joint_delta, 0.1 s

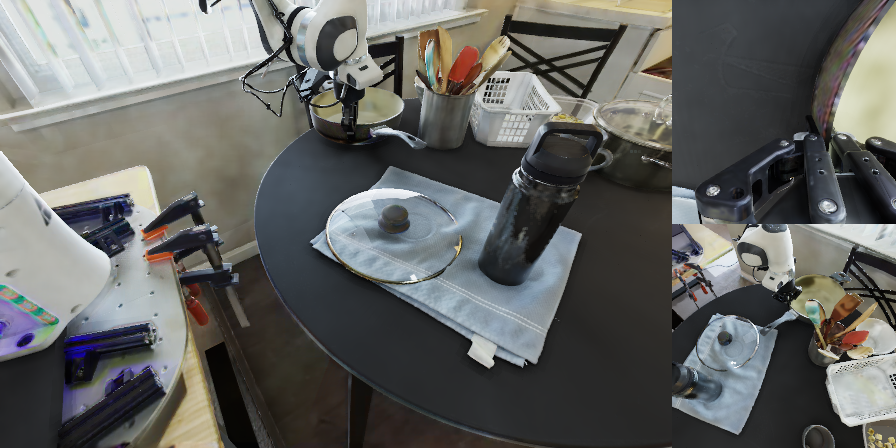R joints 17 52 6 -100 -4 160 65, 620 276 56, 10 11 -99, 64 75 15, 6. Camera 210 -402 481, 33 65 -69, 87 -49 -4

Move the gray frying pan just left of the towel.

R493481508497505495498494
